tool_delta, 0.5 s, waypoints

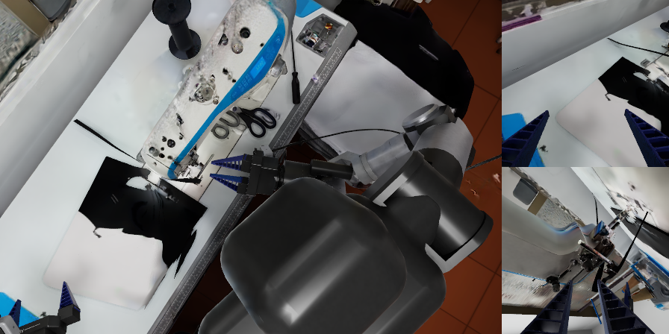R -86 980 147, -98 -1 20, -15 70 -70, 36. L -444 912 -133, -26 58 77, 93 -5 36, 103. Camera 1114, 0 99 15, 100 0 0

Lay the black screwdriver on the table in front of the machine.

R501500498498500499501
